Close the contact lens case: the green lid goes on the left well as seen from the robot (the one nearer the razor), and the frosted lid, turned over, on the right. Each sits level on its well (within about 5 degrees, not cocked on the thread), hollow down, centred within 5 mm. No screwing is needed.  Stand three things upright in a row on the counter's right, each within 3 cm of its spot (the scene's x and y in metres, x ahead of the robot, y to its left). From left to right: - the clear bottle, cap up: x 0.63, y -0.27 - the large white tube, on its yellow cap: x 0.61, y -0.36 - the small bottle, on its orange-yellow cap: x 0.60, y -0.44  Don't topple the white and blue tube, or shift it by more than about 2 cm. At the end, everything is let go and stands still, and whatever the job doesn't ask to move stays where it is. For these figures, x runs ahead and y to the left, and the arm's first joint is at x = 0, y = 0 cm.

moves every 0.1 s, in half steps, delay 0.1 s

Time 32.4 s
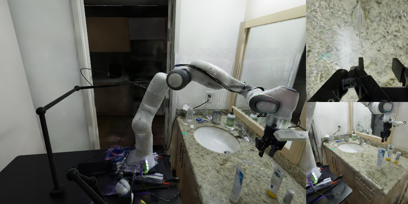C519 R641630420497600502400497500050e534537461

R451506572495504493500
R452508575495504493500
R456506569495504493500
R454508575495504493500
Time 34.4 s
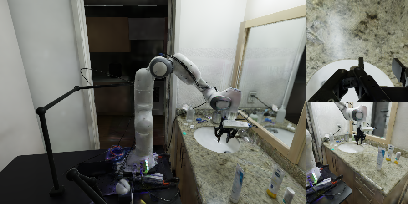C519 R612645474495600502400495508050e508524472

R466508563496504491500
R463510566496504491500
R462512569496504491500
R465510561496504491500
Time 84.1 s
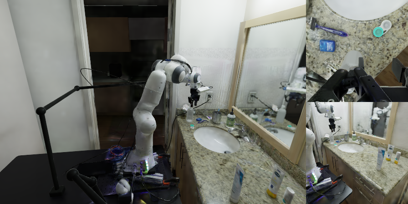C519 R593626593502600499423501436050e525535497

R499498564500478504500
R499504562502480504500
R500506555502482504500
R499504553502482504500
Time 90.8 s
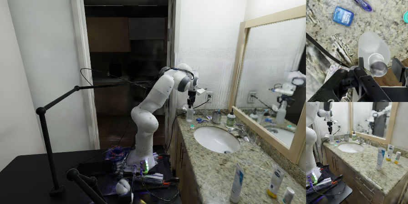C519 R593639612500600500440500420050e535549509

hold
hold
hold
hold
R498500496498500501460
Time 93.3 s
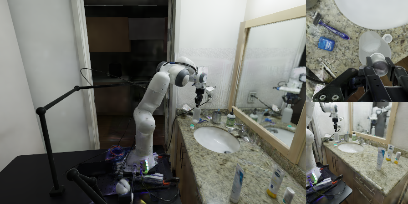C519 R603627583496600498438496422026e529537494

R515492410503500492490
R517494403503502492490
R520494400501502493490
R516496408501500493490
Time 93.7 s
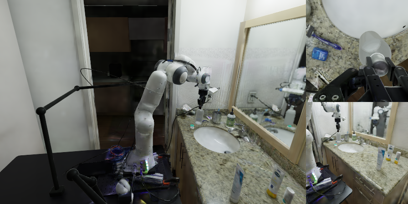C519 R606626571496600499437497422026e526534489

R519496402501500493490
R521496399502502490490
R518498407502502490490
R520498402500502491490
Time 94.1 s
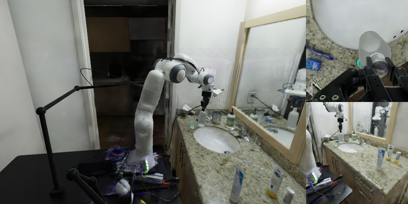C519 R610626559496600499436497423026e523531485

R519498398500502491490
R516498408501502493490
R519498404501502493490
R520496400500502491490
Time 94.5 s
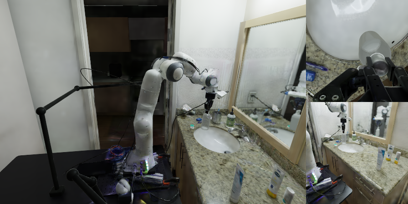C519 R613627547496600499436496424026e520529483

R519498409500500491490
R519498404500502491490
R520498400501502493490
R517498410503502492490
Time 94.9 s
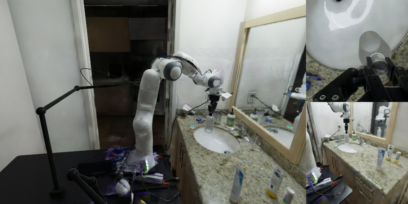C519 R617627535496600499435496424026e518528480

R519498404503502492490
R520498402500502491490
R517498410500502491490
R518496407500502491490
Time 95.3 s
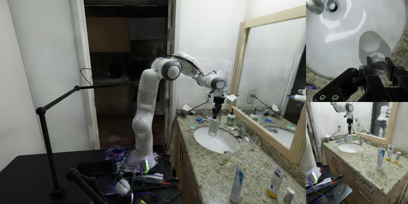C519 R621627523496600499434497425026e517527478

R519496402500502491490
R515496410500502491490
R518498407501502493490
R519498404501502493490
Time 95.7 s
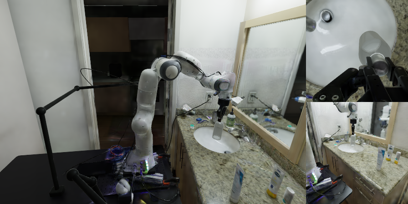C519 R624627511496600499433497426026e517527476

R518498411501500493490
R521498408501502493490
R523498407501502493490
R522498416501502493490
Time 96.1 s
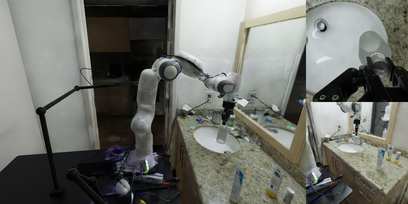C519 R627627498496600499432497426026e517527473

R528498414501502493490
R531498410501502493490
R532498418501500493490
R537500414501500493490
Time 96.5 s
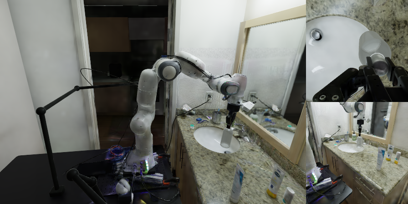C519 R630627486497600499432497427026e518527471

R540502411499502494490
R538502418499502494490
R540504411
R542502405
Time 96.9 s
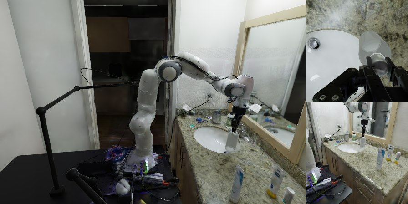C519 R633628475497600500430498428026e520528468

R538502412
R539502404498500496490
R537502401
R534502409
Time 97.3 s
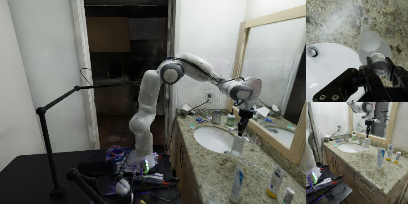C519 R638628464499600501430500429026e523530465

R532502403497500497490
R533502401
R527502407496500500490
R529504402
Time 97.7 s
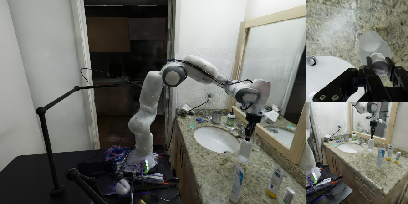C519 R643629452500600502429501430026e527533461

R530506399496500500490
R529506407
R529510407496500500490
R526512410
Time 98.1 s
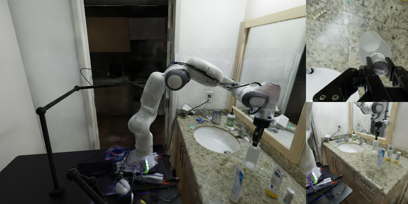C519 R646631440500600502428501430026e531536458

R524512415496500502490
R520508430
R517512440
R513512451
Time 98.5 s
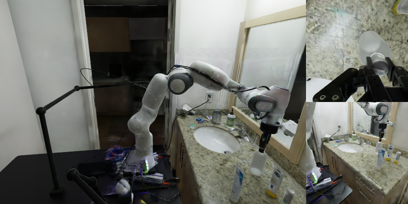C519 R650633431500600502428501431026e535540454

R511514456
R507512460
R504510465
R502510469
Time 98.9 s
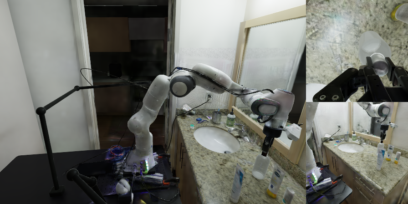C519 R651636429499600502428501431026e537542453

R501512473496500500490
R500512474
R502512475495500498490
R502506475494500496490
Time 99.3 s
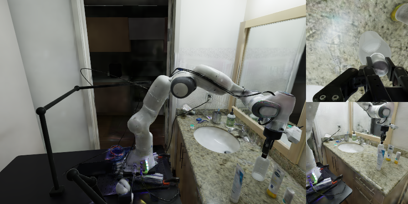C519 R651638428498600503428500431026e538543452

R502504475494500496490e495502485
R502504475494500496490e495500485
R503504477494500496490
R503504477495502498490
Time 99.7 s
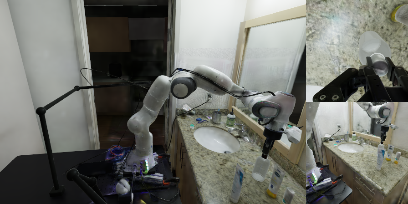C519 R651638428498600502428500430026e538543451

R502504480495502498490
R504504483
R504504489
R502504495
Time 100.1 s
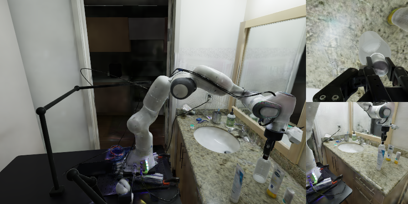C519 R651639425499600500428499431026e538543450

hold
hold
hold
hold
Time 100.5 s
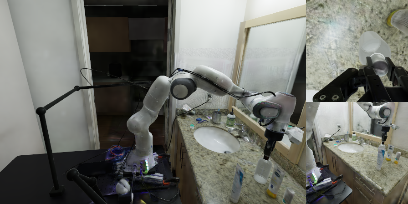C519 R651639425499600500428499431026e538543450

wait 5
R498502501500500500540
R498502501500500500540
R498502501500500500540
R498496501500500500536
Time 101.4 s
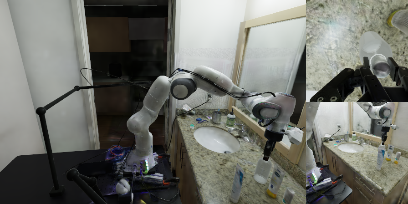C519 R651640425499600500428499431044e538544450

R500480500500500500528
R499470498500500500519
R499448498500500500510
R498428501
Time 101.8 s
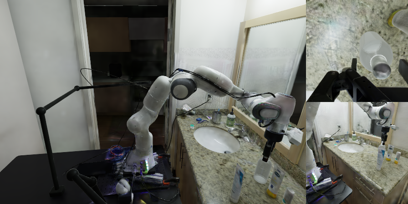C519 R652639425500600500428500431071e538543450

R495404502
R491390504
R490388507
R488394507
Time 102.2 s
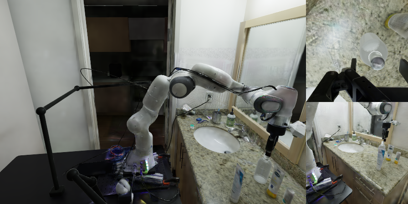C519 R652627424501600498427500431071e536542451

R489426509
R490454511504498505500
R490476511504498505500
R490486511504498505500
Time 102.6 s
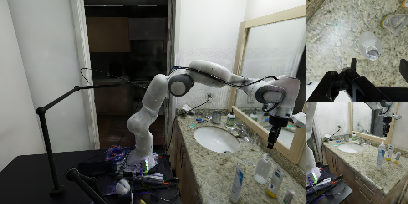C519 R652619424502600498427499431071e535540452

R490488511504498505500
R490488511504498505500
R493486510504498505500
R497488508
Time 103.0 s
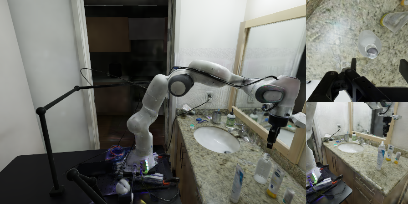C519 R651619424500600498427498431071e535540452

R501492506
R502498504
hold
R502504499
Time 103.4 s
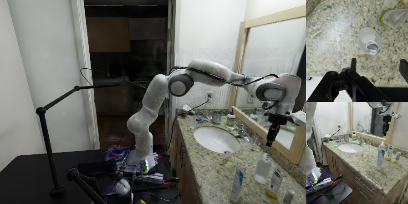C519 R651617425499600499428499431071e535540452

R501504497
R501504497
R501504497
R501504497
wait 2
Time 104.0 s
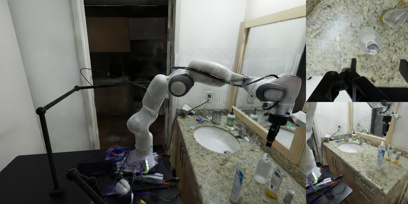C519 R651618425499600500428499431071e535541452

hold
hold
hold
hold
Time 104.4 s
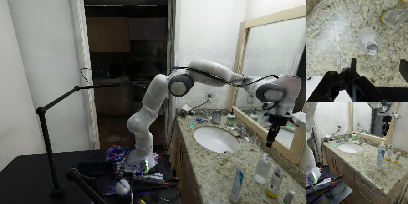C519 R651618425499600500428499431071e535541452

hold
hold
hold
hold
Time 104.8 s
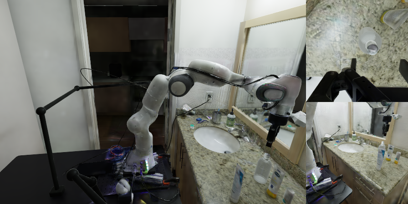C519 R651618425499600500428499431071e535541452

hold
hold
hold
hold
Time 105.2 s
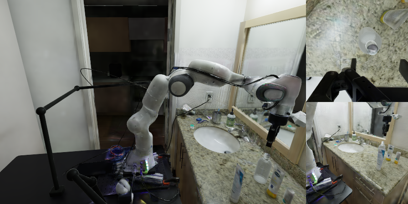C519 R651618425499600500428499431071e535541452

done
